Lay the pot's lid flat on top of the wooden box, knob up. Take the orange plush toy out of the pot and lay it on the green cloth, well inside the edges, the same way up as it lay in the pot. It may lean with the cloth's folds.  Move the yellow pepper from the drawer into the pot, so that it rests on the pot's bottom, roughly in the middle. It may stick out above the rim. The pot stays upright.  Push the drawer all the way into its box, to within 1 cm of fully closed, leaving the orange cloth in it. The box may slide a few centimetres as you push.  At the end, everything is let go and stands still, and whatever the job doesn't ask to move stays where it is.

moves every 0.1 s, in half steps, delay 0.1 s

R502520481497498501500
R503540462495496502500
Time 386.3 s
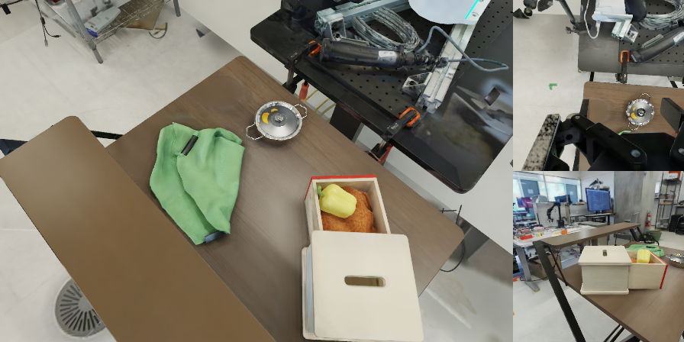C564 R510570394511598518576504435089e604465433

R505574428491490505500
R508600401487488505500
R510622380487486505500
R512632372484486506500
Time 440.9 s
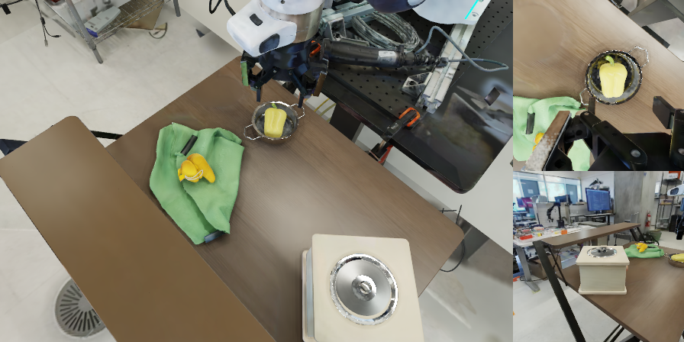C564 R512627353500600498598499482079e573477401

R529450528504502500505
R519480521506504501500
R513496516506504501500
R508502512506504501500
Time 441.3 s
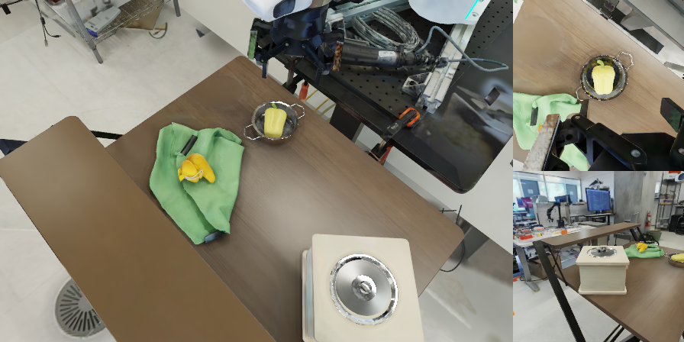C564 R516618355500600498598499482089e581471408

R504500511
R501498507
R500496504
R499496502
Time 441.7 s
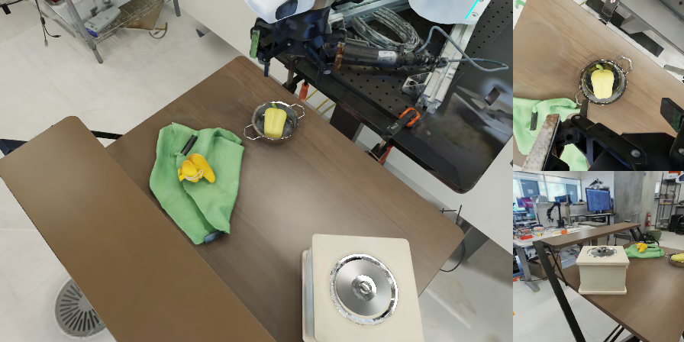C564 R516619356500600500598500481089e581471408

hold
hold
hold
hold
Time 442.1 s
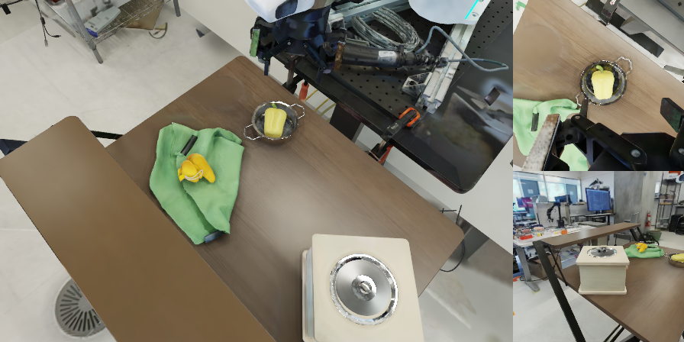C564 R516618357500600500598500481089e581471408

hold
hold
hold
hold
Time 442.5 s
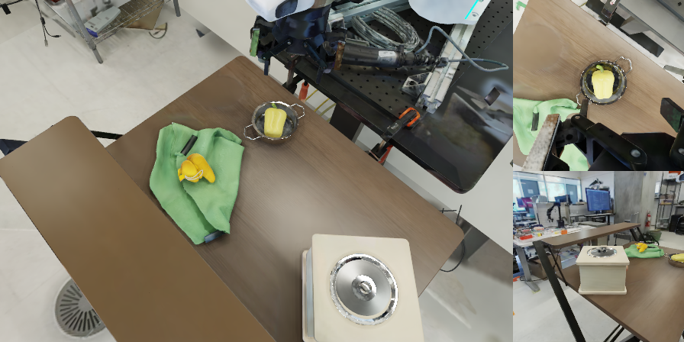C564 R516618357500600500598500481089e582471408

hold
hold
hold
hold
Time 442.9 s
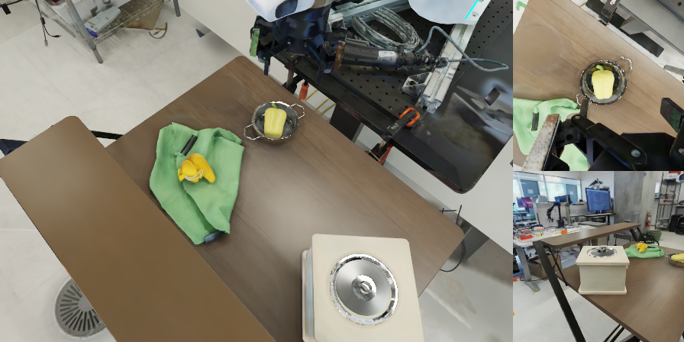C564 R516618357500600500598500481089e582471408

hold
hold
hold
hold
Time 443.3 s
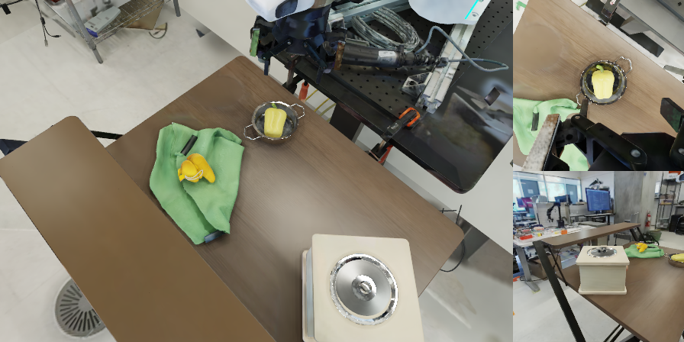C564 R516618357500600500598500481089e582471408

done
